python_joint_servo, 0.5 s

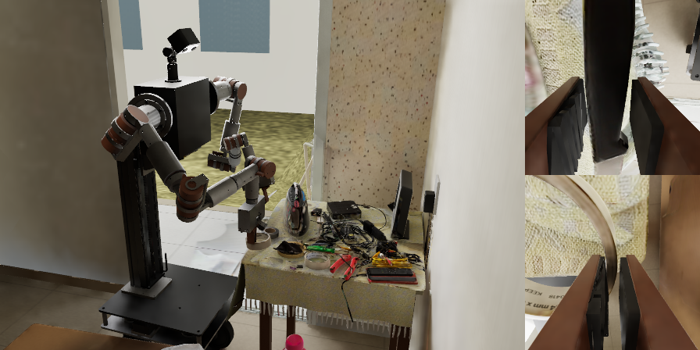R joints -40 55 36 -101 60 103 65, 391 -275 81, -1 -1 -100, -2 -100 1, 6. L joints -83 -106 154 -122 35 115 35, 289 137 55, 34 -9 -94, -94 -1 -34, 24. Camera 933 -1683 876, -32 88 -34, 94 34 0
right.servo_j([-0.706, 0.967, 0.634, -1.765, 1.050, 1.806, 1.138])
right.gripper.move(0.006)
left.servo_j([-1.440, -1.847, 2.679, -2.121, 0.603, 2.007, 0.610])
left.gripper.move(0.024)

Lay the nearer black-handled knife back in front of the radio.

right.gripper.move(0.000)
left.servo_j([-1.484, -1.842, 2.675, -2.066, 0.599, 1.961, 0.587])
left.gripper.move(0.017)
